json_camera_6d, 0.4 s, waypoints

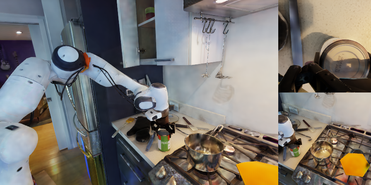R 153 266 839, 16 88 44, 92 3 -40, 76. Camera 555, -7 -97 -24
{"arm": {"position": [0.153, 0.266, 0.839], "rotation": [0.365, -0.473, 0.802, 0.917, 0.030, -0.399], "gripper": 0.076}}

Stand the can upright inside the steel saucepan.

{"arm": {"position": [0.151, 0.265, 0.838], "rotation": [0.365, -0.475, 0.801, 0.916, 0.031, -0.400], "gripper": 0.036}}
